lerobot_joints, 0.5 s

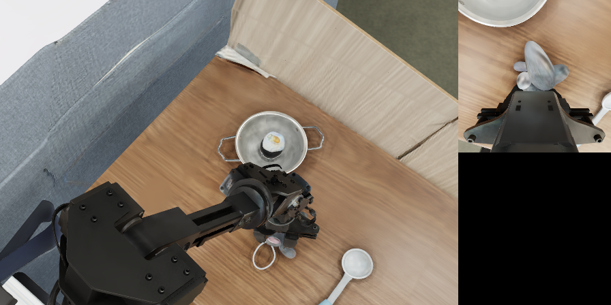R joints -6 27 19 0 40 -33, 335 -39 22, 3 -2 -100, 46 -89 3, 27. Camera 110 -144 803, 32 26 -91, 63 -77 0
{"j1.pos": -6.0, "j2.pos": 27.4, "j3.pos": 19.0, "j4.pos": -0.3, "j5.pos": 39.8, "j6.pos": -33.3, "grip.pos": 49}

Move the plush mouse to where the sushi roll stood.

{"j1.pos": -4.1, "j2.pos": 20.9, "j3.pos": 19.5, "j4.pos": -0.5, "j5.pos": 45.7, "j6.pos": -31.3, "grip.pos": 36}
